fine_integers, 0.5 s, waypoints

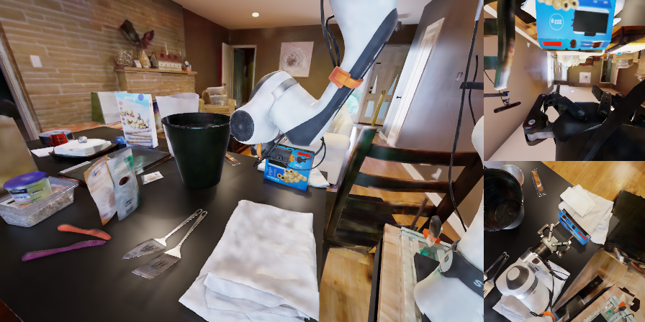R 490 -248 266, 7 -98 -18, 100 7 -1, 81. Camera 218 419 430, 53 -74 -41, -80 -60 4
48961,-24756,26649,12759,13885,-10802,8065

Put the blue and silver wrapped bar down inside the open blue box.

48892,-24770,26730,12779,13894,-10797,7994
